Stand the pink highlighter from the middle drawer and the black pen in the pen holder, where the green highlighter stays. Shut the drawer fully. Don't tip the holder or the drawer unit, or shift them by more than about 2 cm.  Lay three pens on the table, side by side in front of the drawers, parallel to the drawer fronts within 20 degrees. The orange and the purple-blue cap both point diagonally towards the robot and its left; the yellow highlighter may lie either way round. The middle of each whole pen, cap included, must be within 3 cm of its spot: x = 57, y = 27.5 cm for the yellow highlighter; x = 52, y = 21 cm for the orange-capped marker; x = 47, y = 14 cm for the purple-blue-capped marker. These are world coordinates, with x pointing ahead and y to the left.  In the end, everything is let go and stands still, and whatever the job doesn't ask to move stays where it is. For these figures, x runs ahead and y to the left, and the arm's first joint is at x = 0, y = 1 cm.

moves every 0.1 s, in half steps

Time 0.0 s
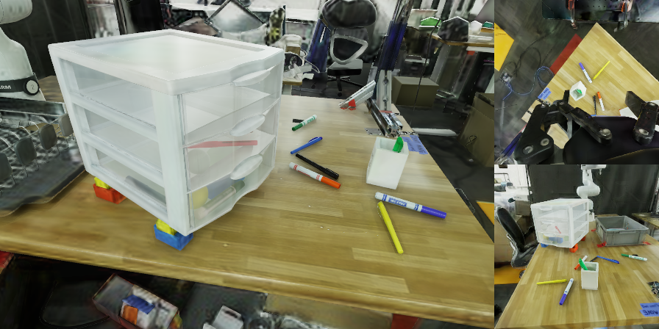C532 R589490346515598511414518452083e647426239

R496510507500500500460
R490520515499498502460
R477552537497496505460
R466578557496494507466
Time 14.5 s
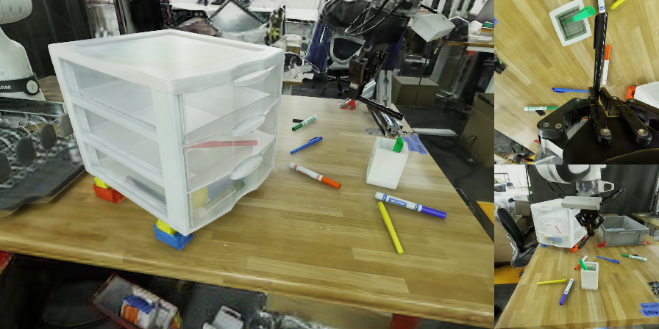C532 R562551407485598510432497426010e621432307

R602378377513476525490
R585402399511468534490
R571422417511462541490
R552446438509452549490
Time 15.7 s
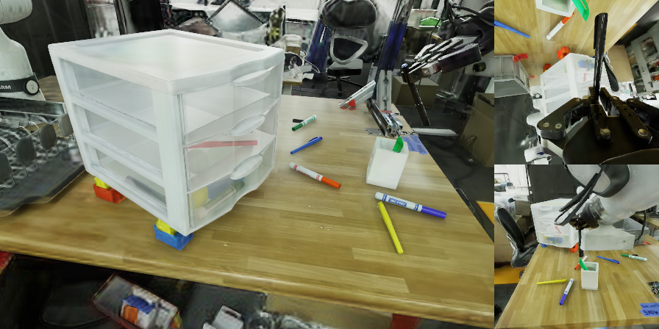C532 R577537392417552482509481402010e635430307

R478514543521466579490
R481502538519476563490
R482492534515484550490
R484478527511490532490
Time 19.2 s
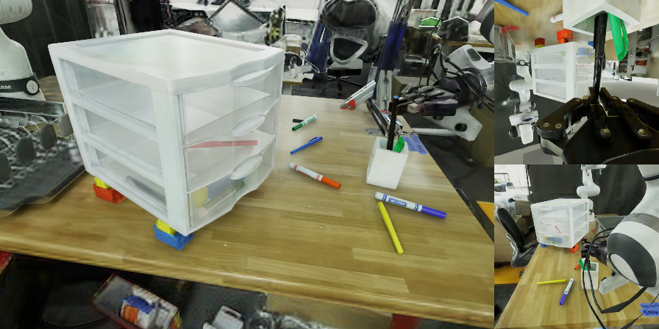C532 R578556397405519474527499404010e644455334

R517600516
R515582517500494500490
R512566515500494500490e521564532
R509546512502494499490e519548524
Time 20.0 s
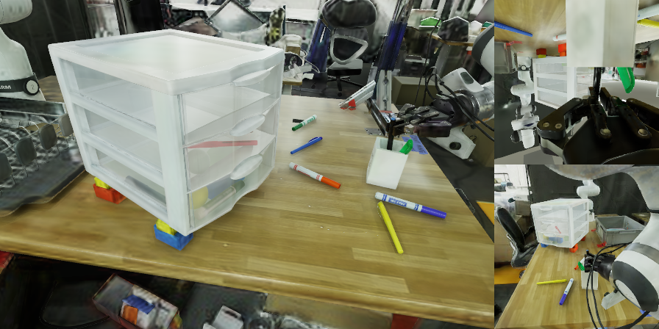C532 R581567399406519473527499404010e646463339

R499518504
R499518504
R499514504
R501508504
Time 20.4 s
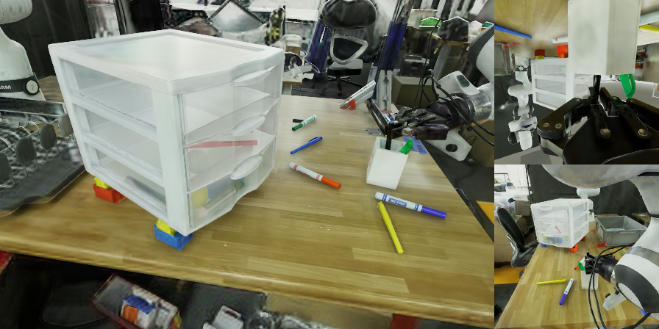C532 R581570399406519472529500404010e647466340

hold
R500496500
R499492498
R499492496
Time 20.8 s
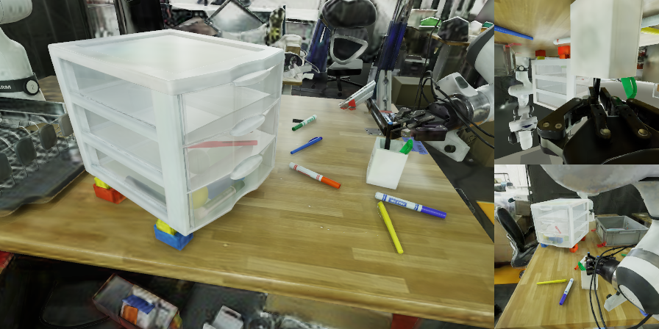C532 R581570400406519472529500404010e647467341

R501494496
R501494496
R501494496
R501494496
R501494496
R501496496
R501496496
R501496498
R501496498498500499516
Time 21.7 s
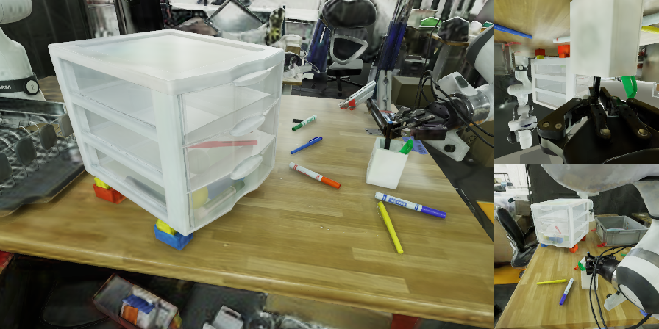C532 R580570400406519471529500404010e647467341

R501498496498500499516
R501498496499500498516
R501500498499500498508
R506490500
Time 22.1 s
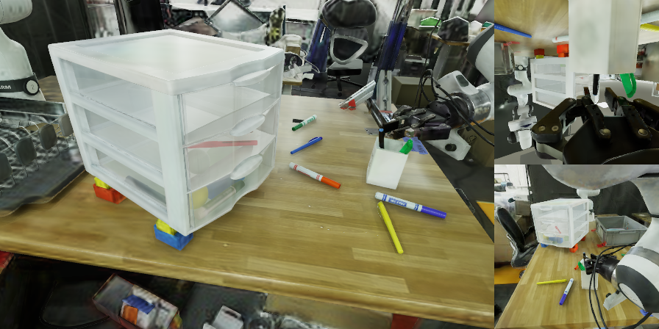C532 R580569399406519471529500404026e647466340

R511480501
R510452499490500494512
R509428494483500490512e504446470
R475416469458500476510e484424457
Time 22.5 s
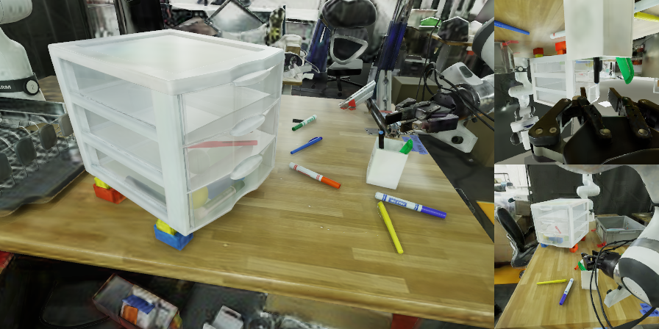C532 R582563399407520470529492405037e646462338

R440412448439502467500
R399426426424506462500
R373444412417510460500
R355468406415516463500
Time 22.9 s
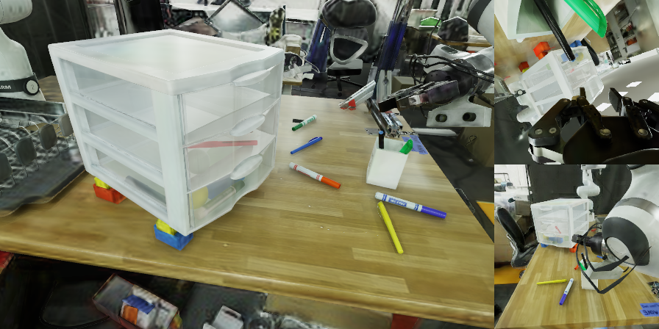C532 R569551389410522462524452416038e641450331

R349480408415524467500
R350488412414530471500
R353492415414534471500
R357494420418536472500
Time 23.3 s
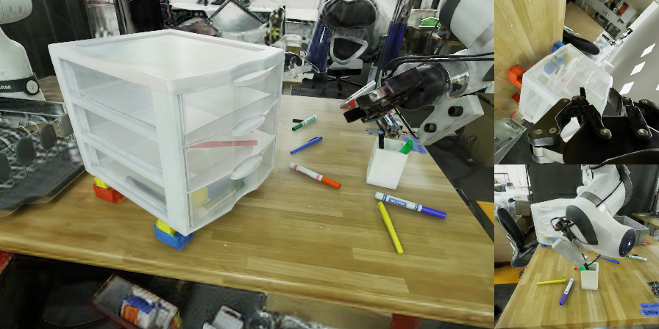C532 R548548376410519462509420440038e632444326

R359494424420534474500
R365496430429530475500
R369498438436526476500
R379504452449522479500
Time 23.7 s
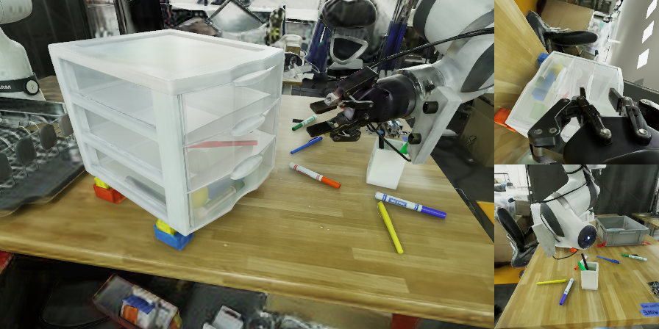C532 R527548362407516467493404475038e625440321

R386508462458516482500
R401512479472510487500
R411516493481506491500
R425518512488506495500
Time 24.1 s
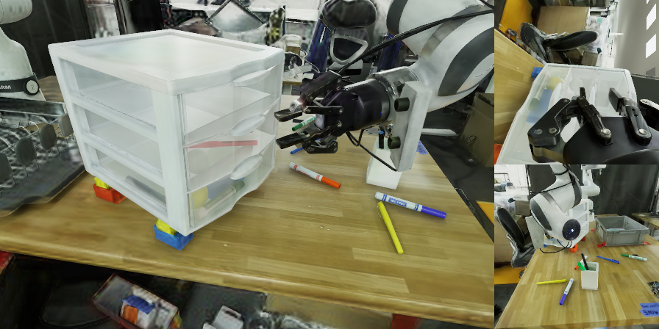C532 R512549354407518467484402492038e619440319

R431518527491506498500
R443518534494506500500
R452516538496506501500
R461514533496506501500
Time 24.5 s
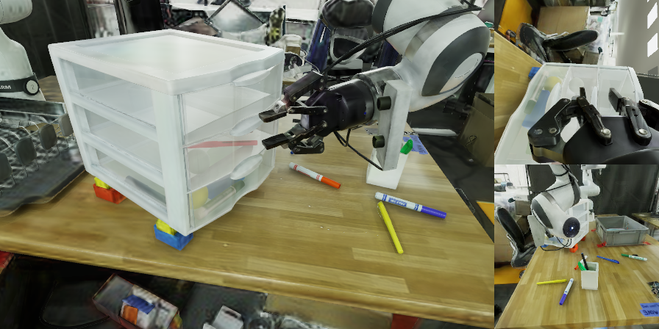C532 R507549355408518466483402493038e617442321

R468512529496506501500
R471512524496506501500
R473512522496506499500
R475510521496506499500
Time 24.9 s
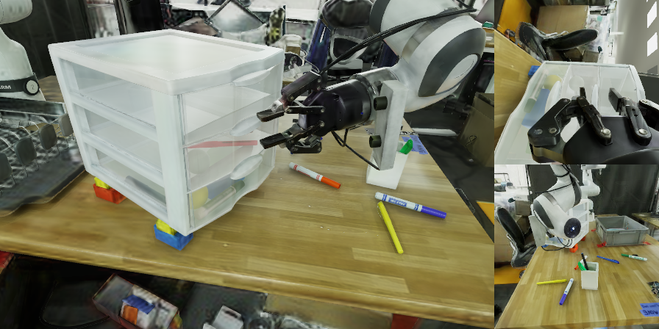C532 R506550356407518467483402494038e616443321

R474510519498506501500
R477508516
R484508510
R491506506
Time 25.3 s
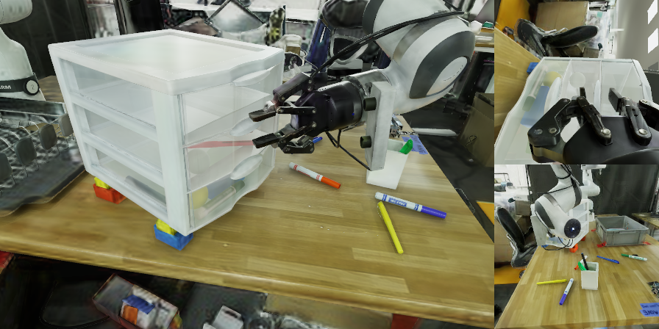C532 R503551358407518469483402495038e615444323

R497502505
hold
hold
R504498499
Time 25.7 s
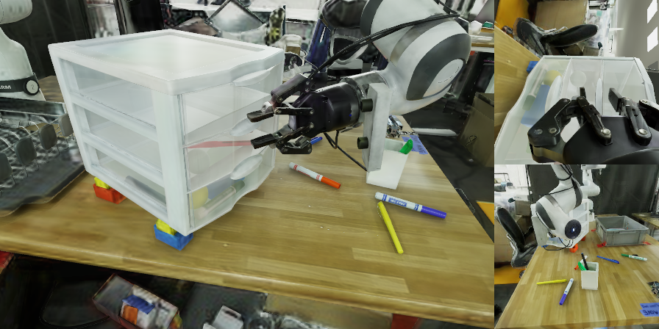C532 R502551358407517469483402495038e615445324

R503498497
R503498497
R503498497
R503498497
R503498497
R503498497
R500498500500500500492
R495498503500500500492
R491498505500500500494
R488498507
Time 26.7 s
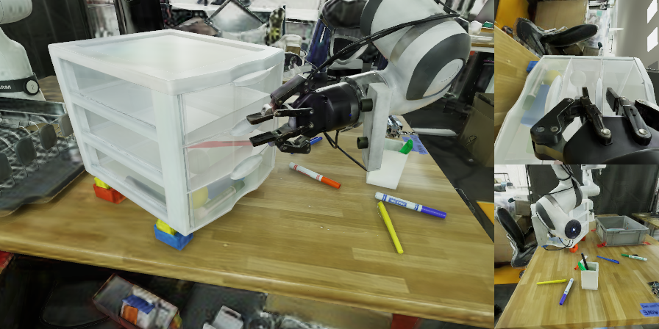C532 R502551358407517469483402495030e615445324

R488498507500500500470
R489500507500500500470
R489500505499500498473
R491502505499500498482
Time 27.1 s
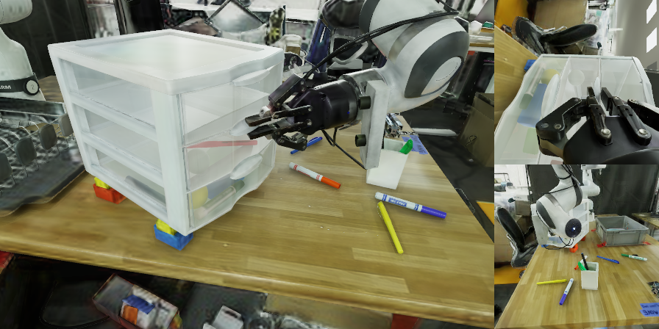C532 R502550359407517469484401495013e615445323

R493506504499500498487
R493506504499500498487
R503506497499500498487
R512506491
R536506472
R558506455
R586506434
R605504420
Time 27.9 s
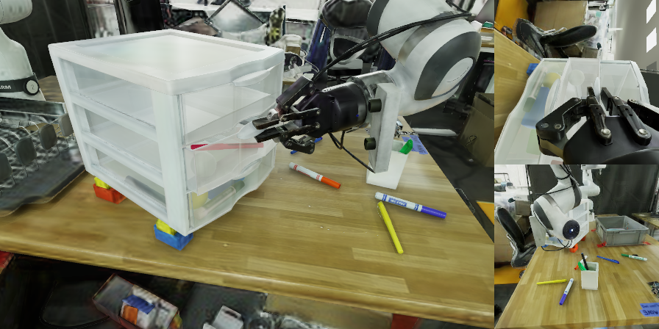C532 R505550357406517469484401495013e616444322

R619504410
R624504405
R624504405
R624502405
